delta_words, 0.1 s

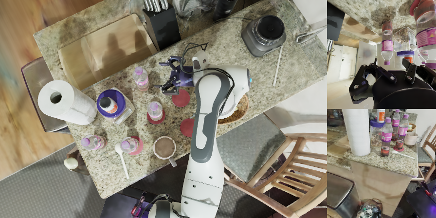R -25 865 279, -86 48 19, -22 0 -98, 87. Camera 1079, 0 99 16, 100 0 0

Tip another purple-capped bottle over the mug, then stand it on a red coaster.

R left 13 down 45 away 7 tipnear 1 ccw 3 tipright 1 close 1
